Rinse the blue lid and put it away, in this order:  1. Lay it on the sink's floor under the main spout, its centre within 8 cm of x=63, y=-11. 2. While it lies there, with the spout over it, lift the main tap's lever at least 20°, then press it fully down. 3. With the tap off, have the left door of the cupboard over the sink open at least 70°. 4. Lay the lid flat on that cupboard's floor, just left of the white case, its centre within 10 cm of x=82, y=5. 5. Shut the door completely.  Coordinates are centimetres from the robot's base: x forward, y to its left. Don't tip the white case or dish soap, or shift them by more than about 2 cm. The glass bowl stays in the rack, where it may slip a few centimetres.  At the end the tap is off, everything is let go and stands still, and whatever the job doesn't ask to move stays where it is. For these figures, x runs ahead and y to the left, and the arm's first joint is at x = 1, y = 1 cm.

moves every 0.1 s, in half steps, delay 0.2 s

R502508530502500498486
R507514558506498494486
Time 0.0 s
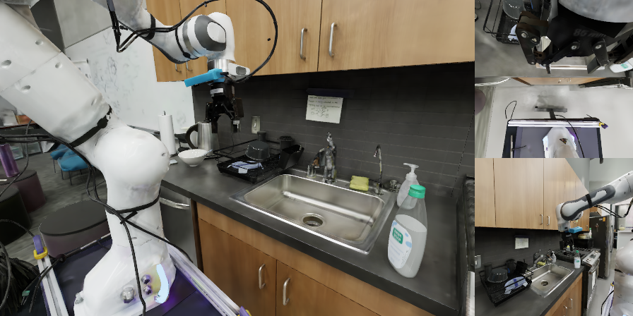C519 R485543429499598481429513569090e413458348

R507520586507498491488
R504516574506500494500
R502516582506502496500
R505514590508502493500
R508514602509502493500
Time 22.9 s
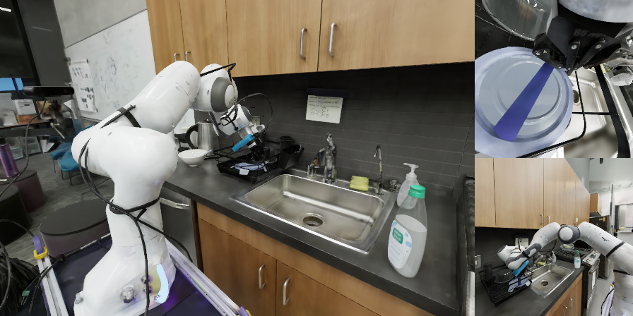C519 R533605521545583468442555560000e468507435

R510500499
R510502499
R510502499
R510502499
R508502499
R506502500
hold
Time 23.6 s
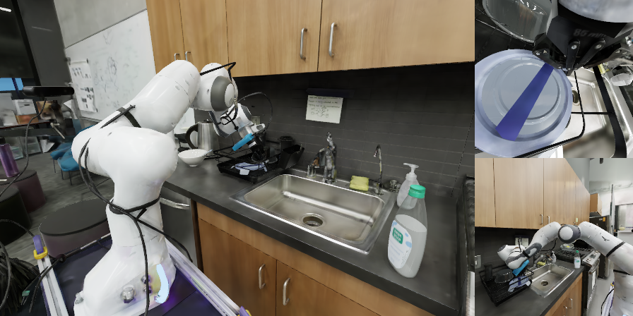C519 R533605521545583468442555561000e468507435

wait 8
R494500500
R486500499502500504500
R482500505504500506500
R479500510507500508500
R475500518507500509500
R472498524509498509500
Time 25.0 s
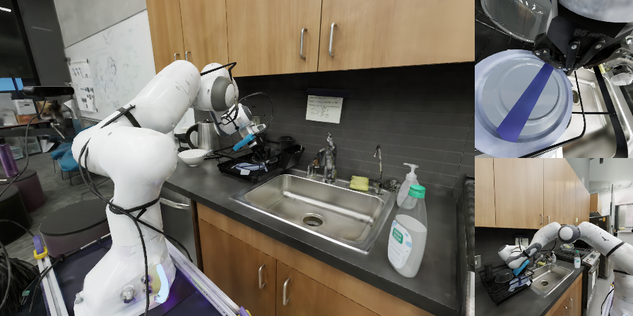C519 R534605521544584468442554561000e468507435

R474498522509498509500
R472500524509498509500
R470500524509498509500
R470502524509498509500
R468502527509498509500
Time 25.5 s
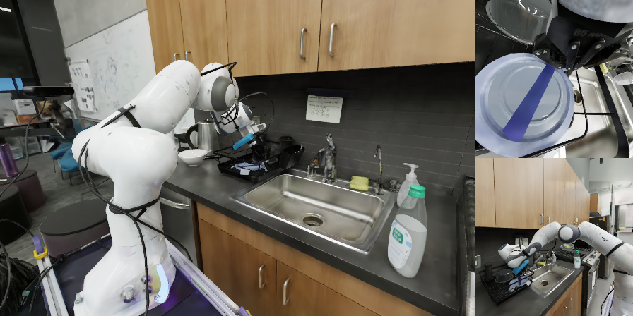C519 R533605522542586470441551563000e468507435

R468504527511498511500
R468504527509498509500
R472504520509498509500
R473504518507498508500
R475504516507500508500
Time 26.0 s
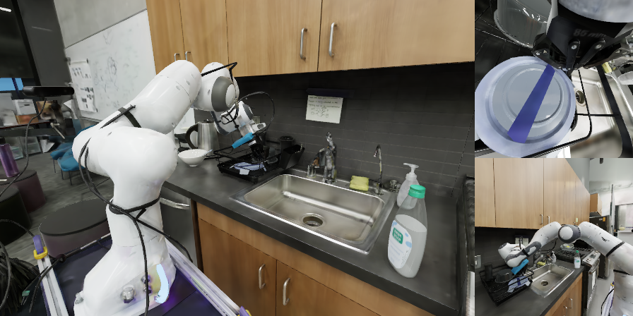C519 R531604525540587473439548564000e469507434

R475504514504500506500
R475504514504498506500
R475504514504498506500
R477504512504498506500
R482504505
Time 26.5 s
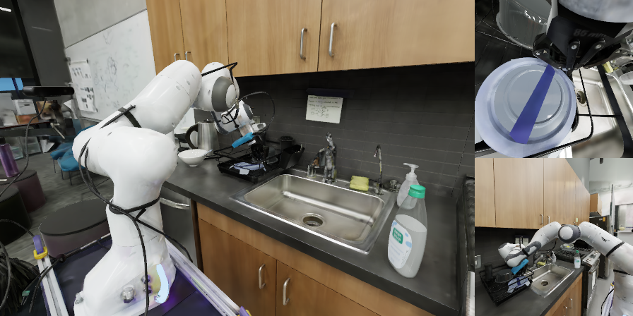C519 R530604526539588474439546564000e469507434

R484504503
R490504499
R494504496
R496504496
R496504494
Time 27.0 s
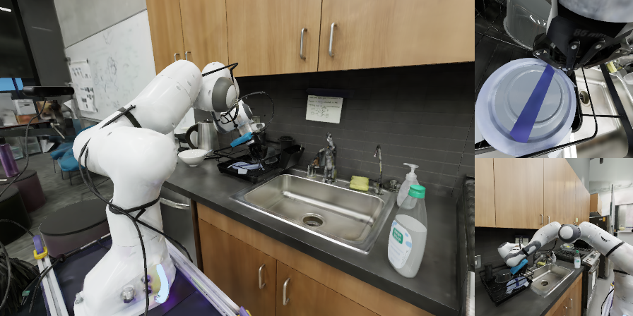C519 R529605527538589476438544565000e469507434

R496502494
R496502494
R496500496
R496498496
R496498496
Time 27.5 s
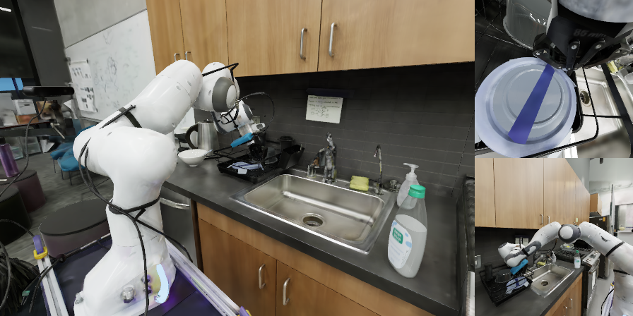C519 R529605527538590476437544565000e469507434

R496498496
R496498496
R496498496
R496498498
R496498498
R496498498
hold
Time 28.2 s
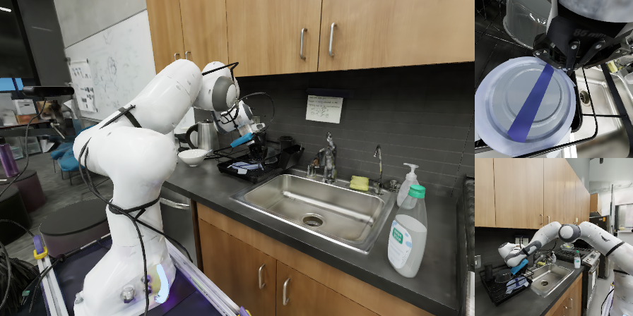C519 R528605527538589476437544565000e469505433

R494472494498502500500
R491446489496504500500
R475444464494506500500
R467448442492506501500
R475462442494504498500
R474474430494506496500
R474482422494508494500
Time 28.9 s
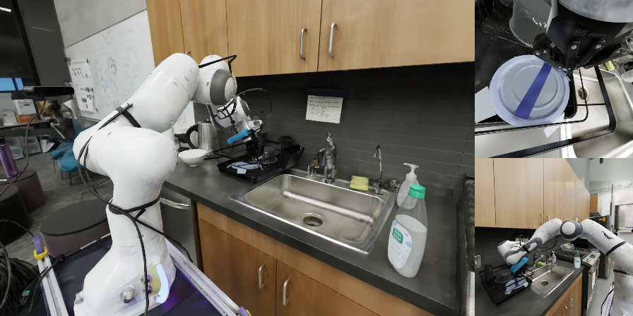C519 R522600522536589473436544563000e467499431

R483486435498508494500
R496498450500506496500
R511510463504506496500
R522520478506506496500
R527526488508506495500
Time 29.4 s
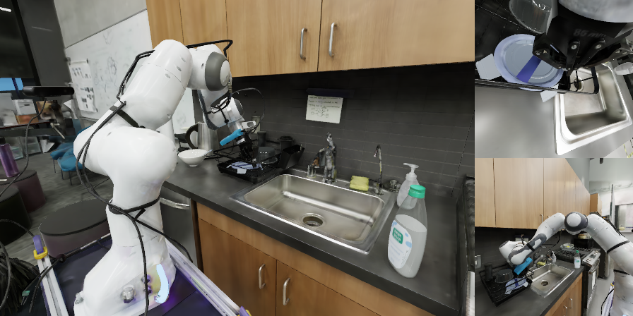C519 R515600510535588467437548561000e465491427

R529516508512504499500
R528504524516504501500
R527494540520502504500
R526490550525502508500
R527488556527498510500
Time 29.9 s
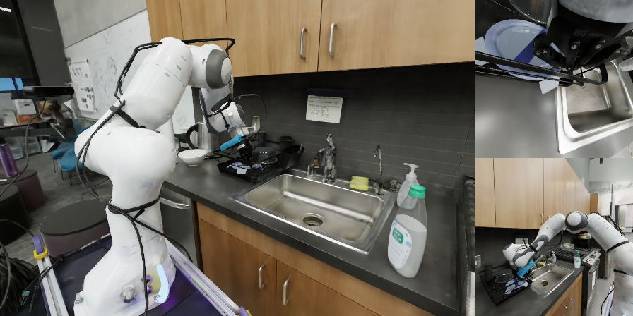C519 R514606510532591472436542564000e467490425

R529486558529496512500
R529486558529496512500
R529488558529494512500
R529488558529494512500
R529488558529494512500
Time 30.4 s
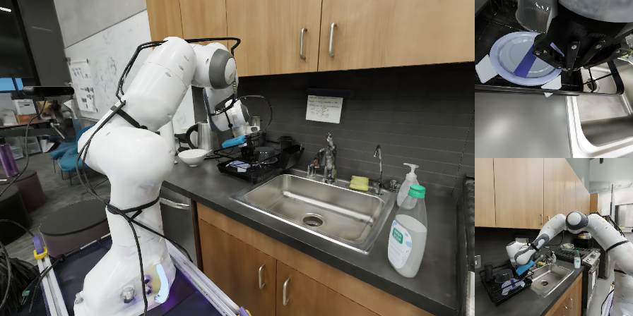C519 R515606518525596486432528568000e470489423

R530488554527494512500
R530490550525494510500
R530492546523496508500
R529494536516498505500
R529496534514498505500
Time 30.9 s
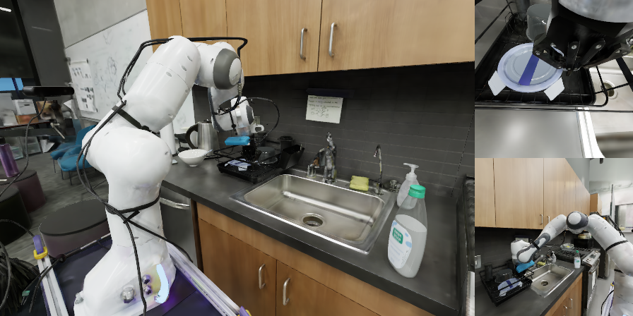C519 R515605525517599501428512568000e474489421

R529496536514498505500
R531498540514496505500
R533498540516496505500
R535500537514498503500
R535500531512498501500
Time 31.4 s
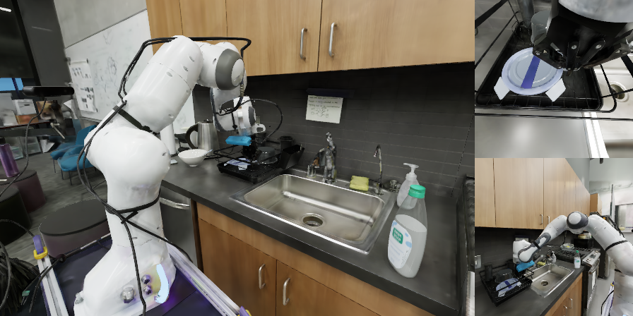C519 R514605528513599507427505568000e476489420

R534498525508500501500
R532498522506500500500
R532496522
R534496521
R534496521
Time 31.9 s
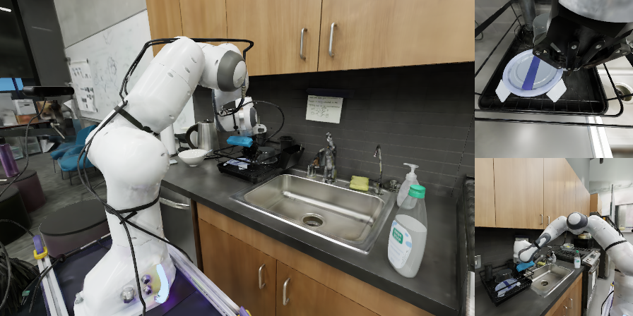C519 R514605529511599510426502567000e477490419

R534498519
R527498518
R517500515
R507500509
R500500504
hold
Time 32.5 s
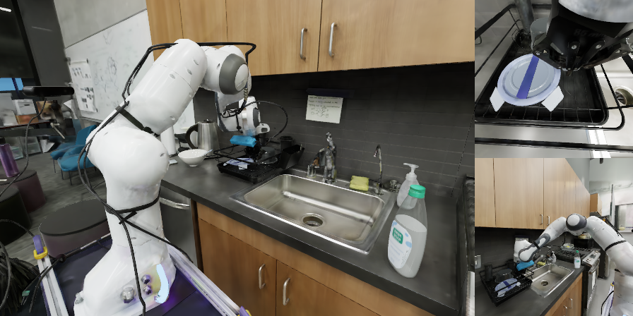C519 R519605532512599512426500568000e478492420

R496498500
R496498498
R498498498
R500498496
R502498496
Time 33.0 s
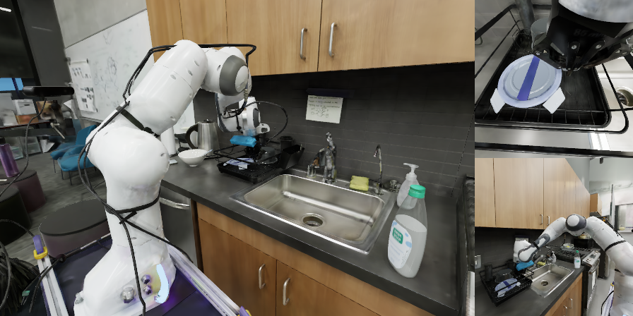C519 R518605532512599513426500567000e478492420

R502498494
R502498494
R502498494
R502468494
R502436494
R475432512505500508500
R446440526509500515500
R434460529512500519500
R424484534512498523500
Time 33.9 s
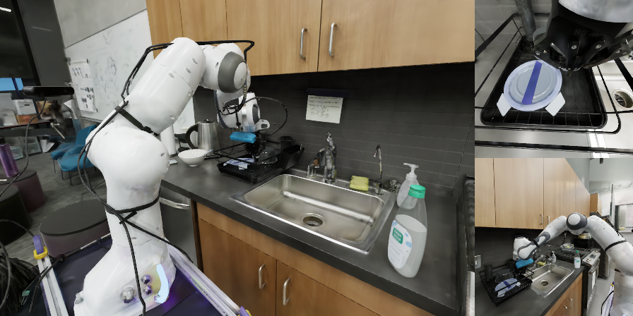C519 R517598535511598515427497568000e477491419

R423498538514498525500
R423504540516498525500
R420510548518498527500
R418512553520498526500
R420510552520500526500
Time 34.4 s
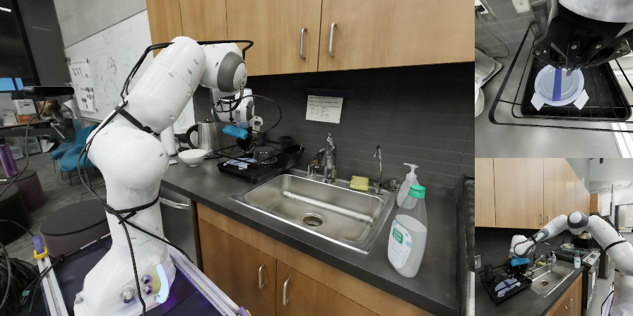C519 R502595543498597522428483567000e477490420

R420508554522500526500
R420506556522500526500
R422504554522500526500
R434516549518500525500
R443526543516500521500
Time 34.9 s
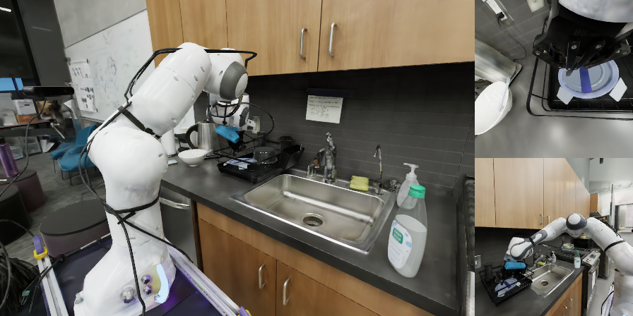C519 R487597552484593533432466565000e478495422

R464534533513500515500
R482538526511500511500
R495536518509500507500
R503530516506500506500e507528511
R510518503502500500500e497510508
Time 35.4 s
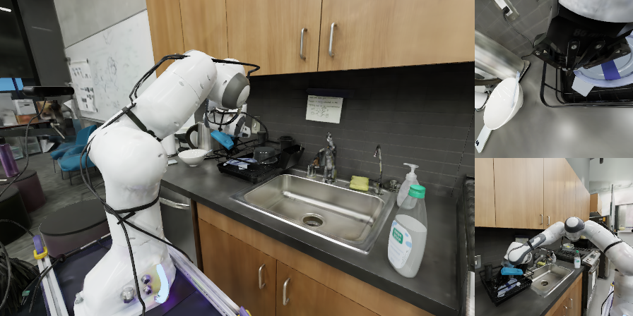C519 R480605556477590537434458563000e480500424

R517506493496500494500
R519498480485500485500
R518494469476498478500
R517488457468498472500
R520488448463500469500
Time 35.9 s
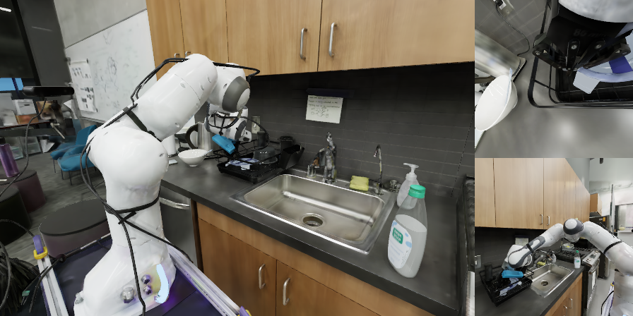C519 R481608553480593531431464563000e477500426

R524488446466502471500
R528488446470504474500
R532492445474504478500
R534494445476504480500
R534496445476504480500
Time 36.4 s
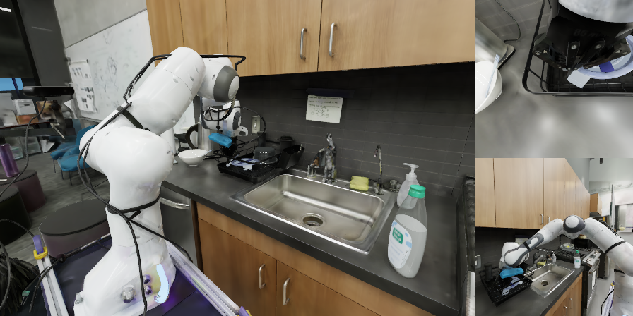C519 R483607546492599514427485567000e471496428

R534496445476504482500
R532494449476504482500
R530492451478504482500
R531492455478504482500
R531492457481504483500
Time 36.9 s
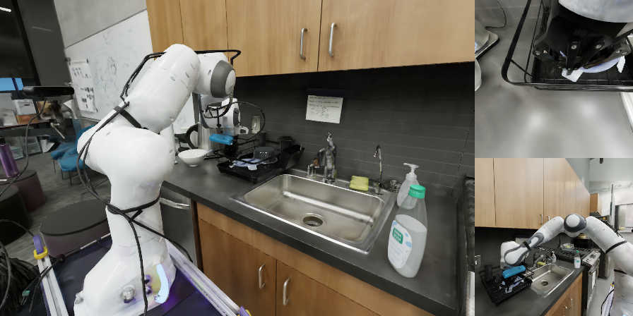C519 R488607536501600500426501568000e468494428

R522468474485504485500
R511444487491504489500
R504424500495504490500
R498412502497502492500
R500434500498502494500
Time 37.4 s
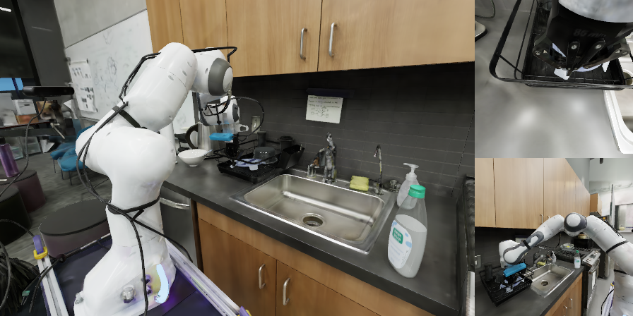C519 R490603533505600493427508568000e466492428

R500460496498504496500
R500486494
R497500492
R497502492
R498502494
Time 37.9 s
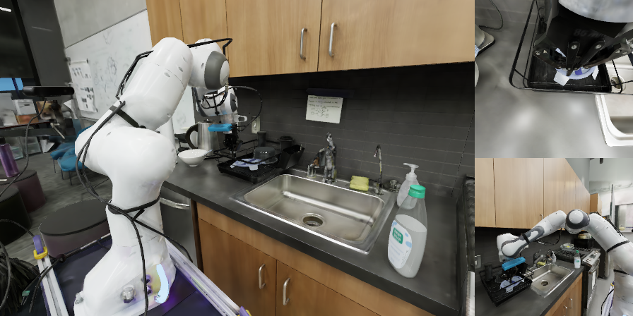C519 R490594534508600493427510567000e465489426

R498502494
hold
hold
hold
R504502500
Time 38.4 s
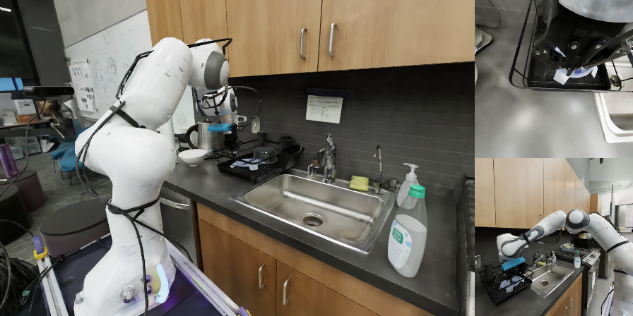C519 R489594534507599492428511569000e465489426

R504502500
R504502500
hold
hold
hold
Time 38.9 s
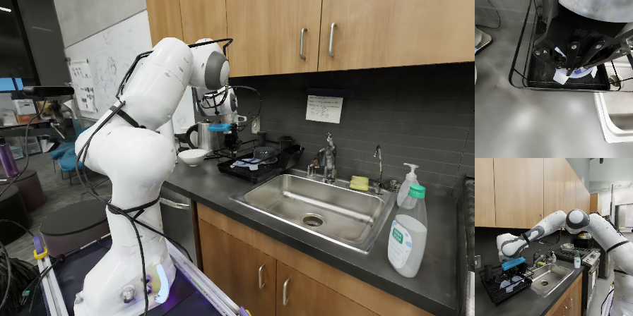C519 R490594533508599492428511569000e465489426

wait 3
R513500517503498492540
R525500534505496482540
R534502551508496475540
R537504567512494471540
R542506575512494469540
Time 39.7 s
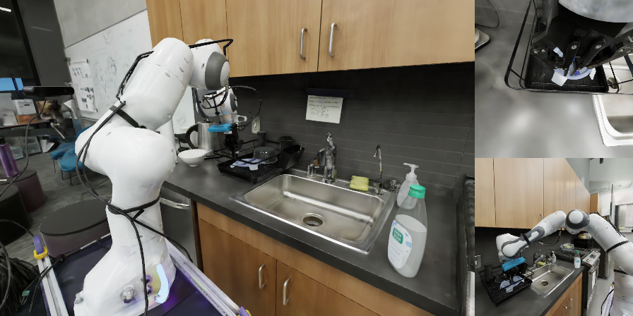C519 R493594536515599494428516568027e464491428

R544506579512494469540
R546506579512494469533
R546508581514494469523
R542524571510494469513
R533538560508494471500
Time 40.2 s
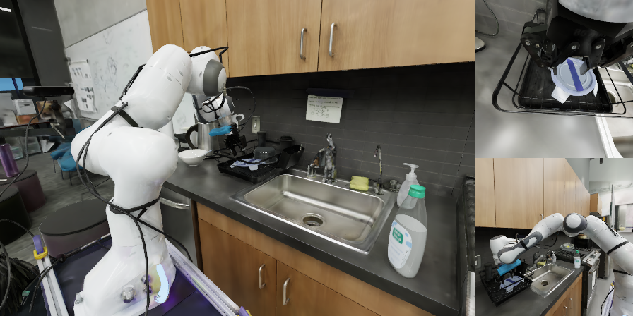C519 R499595545532595499429524566071e461496432

R524554544504496476500
R517560533502496478500
R519544515499496482500
R526522500499496484500
R529502488499496488500
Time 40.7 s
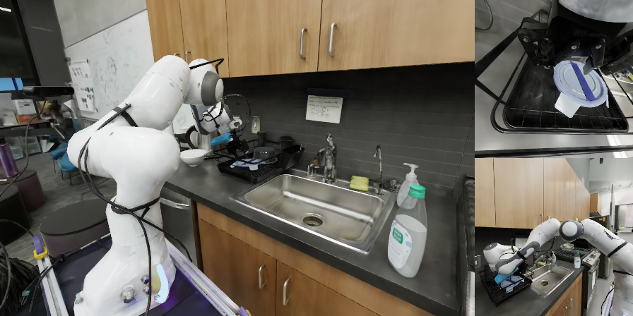C519 R503605549545589500432534565075e459503437

R528490478499498490500
R523490464497498492500
R520490452497498492500
R518490446497498492500
R516490445498498494500
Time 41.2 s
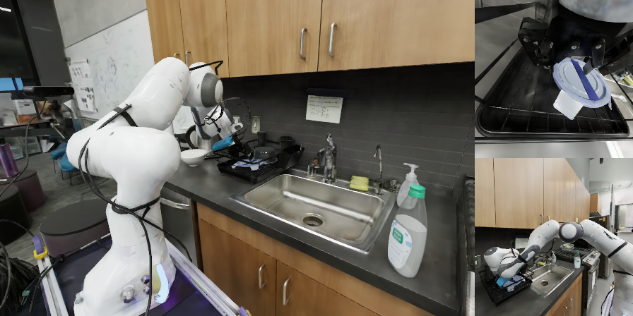C519 R507606546549587498434539564075e458503437

R512492451
R510492455498498496500
R511492461
R511492465
R510492471500496498500
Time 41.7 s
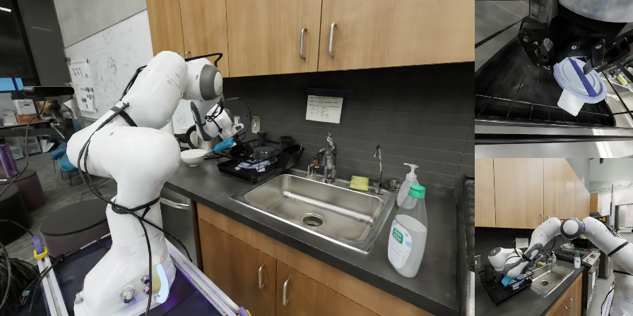C519 R510605539552585496435542563075e459498435

R510492471498496498500
R512492473
R512492473498498496500
R510492479
R507494483
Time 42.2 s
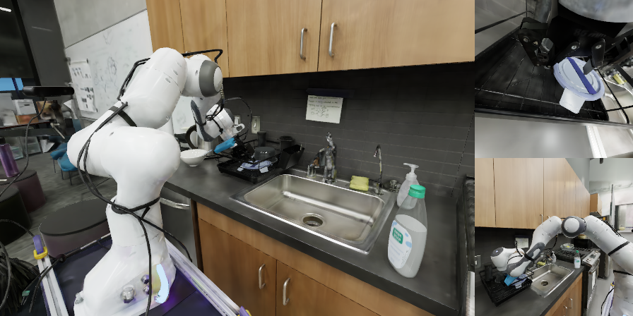C519 R512605536553585495435544562075e459496433

R505494486
R503494488
R503494488
R503494490
R501494492
R500494494
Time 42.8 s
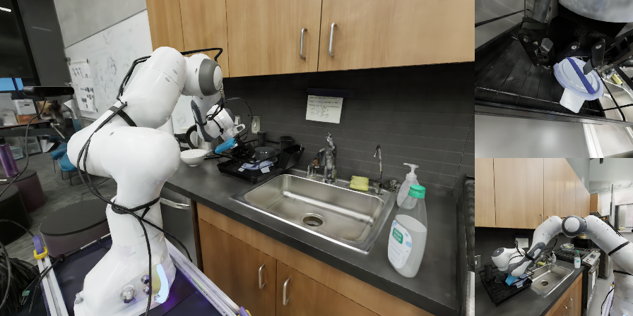C519 R512605535553584495435544562075e459495433

R500494496
R502494496
R504494498
R504496500
R504498500
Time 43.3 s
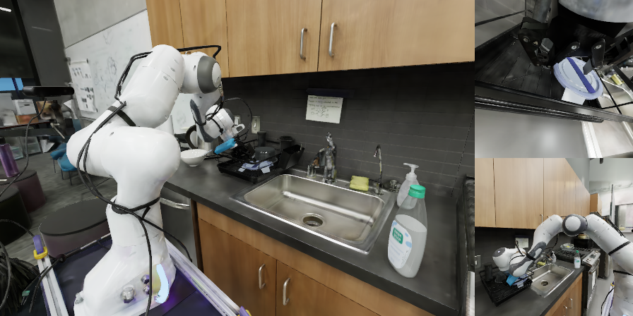C519 R512605534554584496435545561075e458494432

R504500500
hold
hold
hold
hold
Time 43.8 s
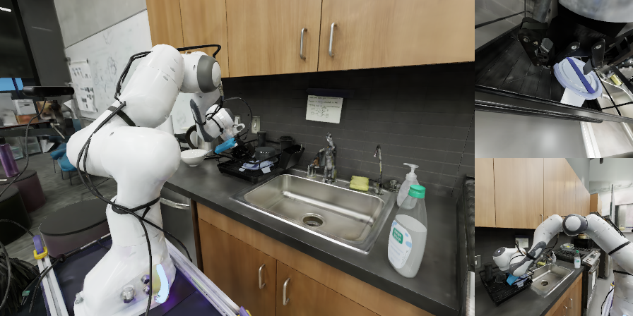C519 R512604534554584496435545562075e458494432

hold
R503500508
R503500514
R506500520
R506500520
R509504517
R513508517
R517512515
R515512513
R513512511
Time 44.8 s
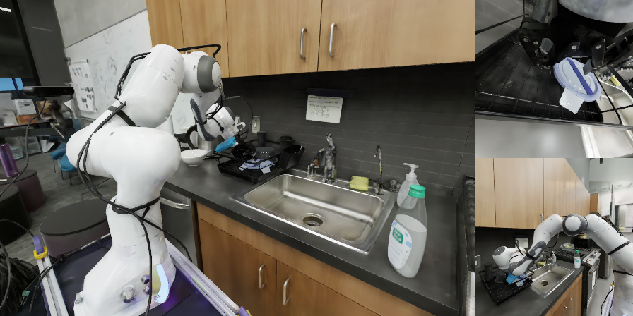C519 R514603535555584497436544562075e458494432

R509512511
R507512509
R505512510
R505510510
R503508508
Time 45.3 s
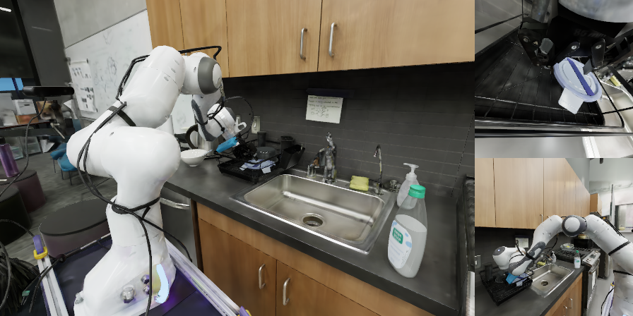C519 R515604536554584496436545562075e459496433

R500504506
R498502502
R496498500
R494498500
R494498500
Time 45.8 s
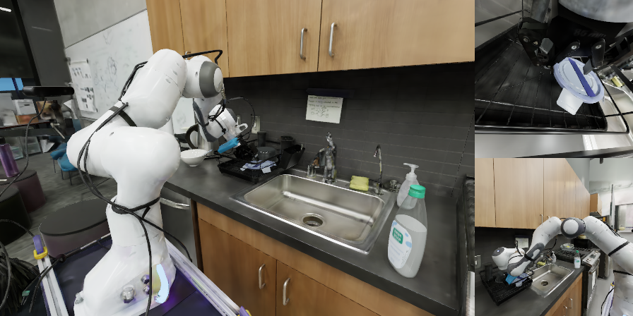C519 R516605537554584495435545562075e459498434

R494498500
R494498500
R494498500
R494498500
R496498500
hold
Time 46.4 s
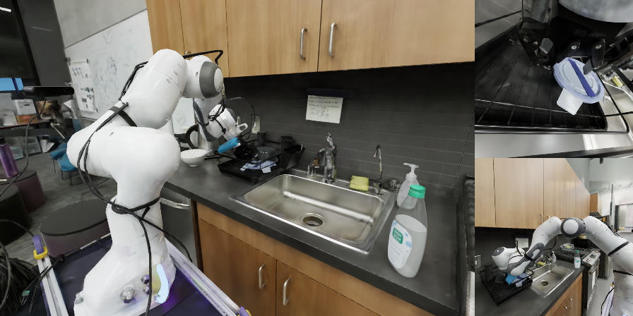C519 R516605537554584495435545562075e459498434

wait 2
R500490498
R500482498500500498500
R500474496498500496500
R502470494496500494500
R500468494494498494500
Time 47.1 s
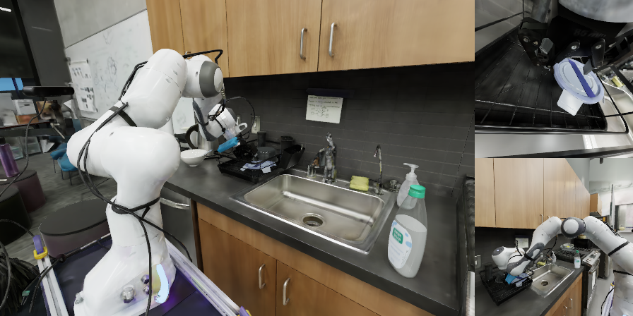C519 R515603537554584495436545562075e459497434

R502468494493498492500
R504468496493500492500
R506468496493500492500
R508472495493500492500
R508476495493500492500
